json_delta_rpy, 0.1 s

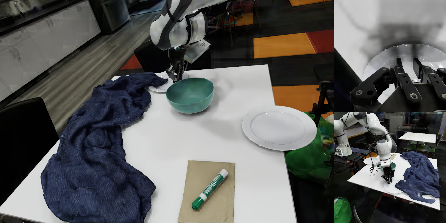R 702 -253 16, 22 -9 -97, 37 93 0, 28. Camera 433 530 465, 34 -74 -59, -94 -26 -22

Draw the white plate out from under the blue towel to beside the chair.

{"arm": {"position": {"x": -11.5, "y": -1.0, "z": -0.6}}}
